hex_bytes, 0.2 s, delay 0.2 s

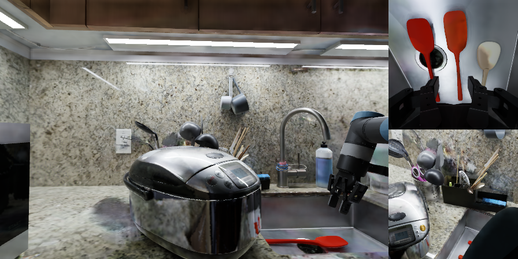R 455 231 596, -32 95 2, -11 -2 -99, 45. Camera 253, 0 -1 100, 100 0 0

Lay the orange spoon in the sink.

7359CF6AE8D885574379A
